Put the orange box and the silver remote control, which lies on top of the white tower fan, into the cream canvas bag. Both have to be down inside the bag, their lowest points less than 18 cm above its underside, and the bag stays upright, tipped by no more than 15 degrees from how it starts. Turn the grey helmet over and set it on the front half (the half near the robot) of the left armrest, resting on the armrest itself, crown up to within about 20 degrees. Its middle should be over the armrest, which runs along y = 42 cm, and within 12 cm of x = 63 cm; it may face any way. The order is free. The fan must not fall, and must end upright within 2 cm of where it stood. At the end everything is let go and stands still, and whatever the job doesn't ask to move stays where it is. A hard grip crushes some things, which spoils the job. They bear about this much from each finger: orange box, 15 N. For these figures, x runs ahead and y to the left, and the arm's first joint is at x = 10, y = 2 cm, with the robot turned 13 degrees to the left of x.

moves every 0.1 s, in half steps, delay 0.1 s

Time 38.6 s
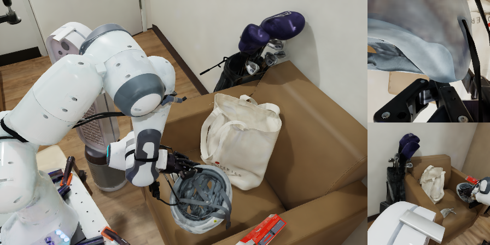C546 R513751432586548518469520593027e467606392

R501470488
R503480494
R504482498
R504484500
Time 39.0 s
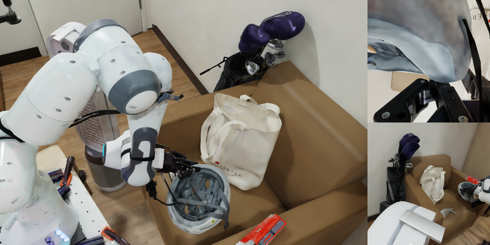C546 R512748430586548518470519593027e465602390

R504486500
R502492500
R500496502
hold
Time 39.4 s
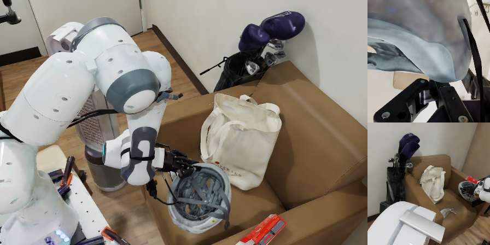C546 R512746429587547518471518594027e465600389

R498504504
R498504504
R500504502
R500504502
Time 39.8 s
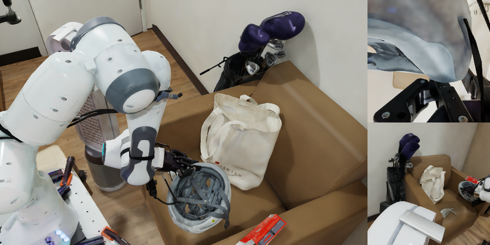C546 R512746430586547518470518594027e464600389

R500504500
R500504500
R500504500
R500504500
R500504500
hold
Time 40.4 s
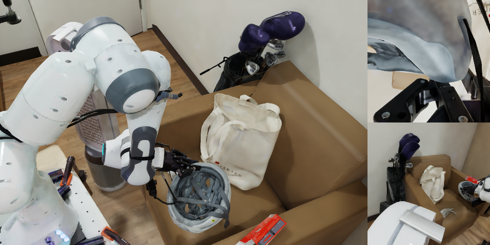C546 R512746430586547519470518594027e464600389

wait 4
R502502500498500498490e502506504
R504504502496498496490e503508508
R507506505491496493490e503512512
R509508511483492490490e504516518
R512510519476486485490e505524526
R513512525470482481490e504530536
R513516529463480478490e505538546
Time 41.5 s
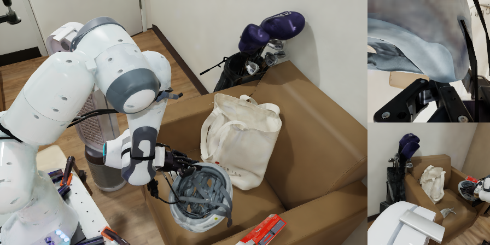C546 R513746430587546519467524591027e465601390

R514518533457476475490e504544552
R516520536452474469490e505548556
R519522538446474466490e503554562
R519524540441472465490e499558564
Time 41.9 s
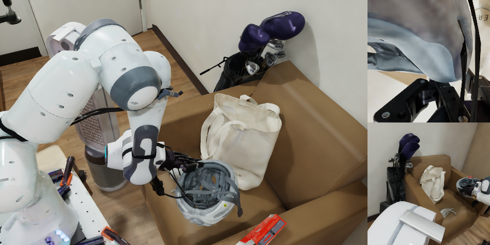C546 R515747434589541521461545580027e465604395

R517524542437472461490e496562569
R517522542433472460490e492564571
R515522545428472456490e486566574
R513520545426472452490e483570577
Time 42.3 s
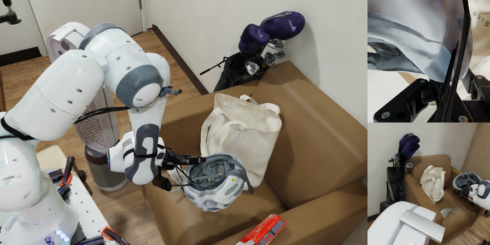C546 R517749440591533524459572556027e464611402

R512518547424474449490e477572579
R510516547423474445490e471576582
R506514550421474441490e465578581
R502510552420476439490e461580579
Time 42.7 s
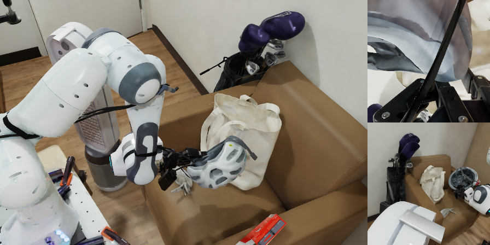C546 R519751447593521529472594520026e461618411

R498508555420478437490e457580578
R495504557422480433490e452580574
R491500559423480430490e446582573
R485496560425482428490e444582569
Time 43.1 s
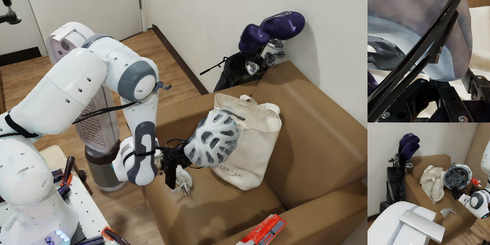C546 R519751454593509535496599484026e457626420

R481494563429484428490e439580565
R475490563433486425490e438580560
R471488564437488425490e436580556
R465486562441490426490e435578550
